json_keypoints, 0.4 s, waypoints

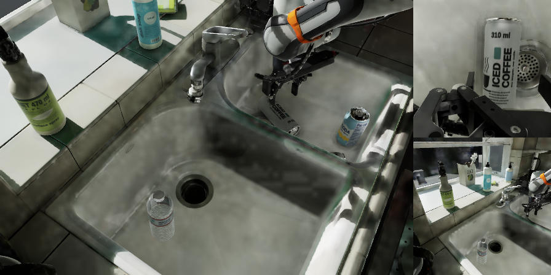R 500 -248 -86, -16 7 -98, 48 87 -2, 77. Camera 305 477 668, 33 -50 -80, -84 -55 0
{"arm": {"points": [519.5, -256.2, 32.4, 477.0, -290.3, -85.0, 523.9, -205.6, -86.6]}}

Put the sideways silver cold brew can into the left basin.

{"arm": {"points": [530.3, -262.5, 28.4, 489.3, -294.8, -90.1, 535.1, -209.4, -89.6]}}
